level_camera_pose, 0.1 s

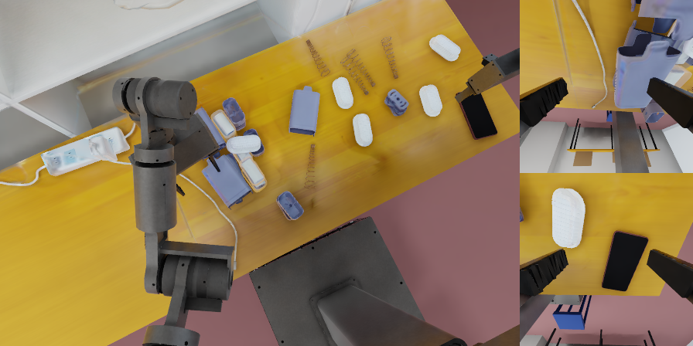R 586 779 390, -1 100 -1, 90 1 44, 96. L -145 755 142, 21 94 -28, 82 -1 57, 96. Camera 868, 1 98 20, 100 -1 0
R647695347499600499590501544096 L464689285521594472582499557096

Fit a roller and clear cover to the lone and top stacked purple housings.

L473688290524592467580500559096
